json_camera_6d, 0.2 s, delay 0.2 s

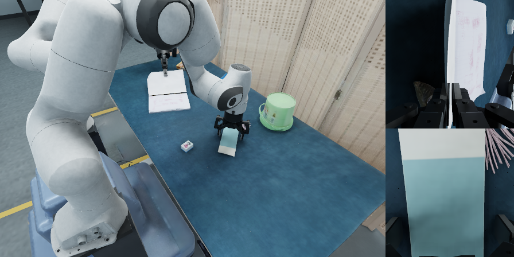R 165 33 967, 1 74 68, 96 18 -20, 85. L -156 -317 1253, 13 95 -27, 8 -29 -96, 3. Camera 692, -1 -73 -68
{"right": {"position": [0.165, 0.033, 0.967], "rotation": [0.271, -0.654, 0.706, 0.962, 0.179, -0.204], "gripper": 0.085}, "left": {"position": [-0.156, -0.317, 1.253], "rotation": [0.989, -0.103, 0.109, 0.075, -0.285, -0.955], "gripper": 0.003}}

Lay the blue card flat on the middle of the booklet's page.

{"right": {"position": [0.164, 0.030, 0.966], "rotation": [0.270, -0.654, 0.707, 0.963, 0.175, -0.206], "gripper": 0.085}, "left": {"position": [-0.156, -0.316, 1.253], "rotation": [0.989, -0.103, 0.108, 0.075, -0.285, -0.956], "gripper": 0.000}}
